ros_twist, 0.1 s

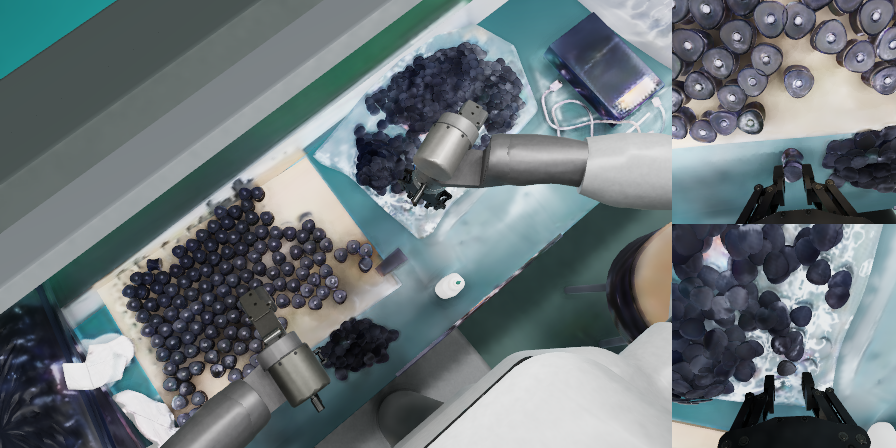R 317 -245 23, 0 0 -100, -94 -33 0, 26. L 220 94 30, 1 0 -100, -9 -100 0, 18. Camera 193 45 1054, 17 -14 -98, -64 -77 0

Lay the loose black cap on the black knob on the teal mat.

right_twist: {linear: {x: 0.000, y: 0.000, z: 0.000}, angular: {x: 0.00, y: 0.00, z: 0.00}}
right_gripper: {position: 0.026}
left_twist: {linear: {x: 0.000, y: 0.000, z: 0.000}, angular: {x: 0.00, y: 0.00, z: 0.00}}
left_gripper: {position: 0.011}
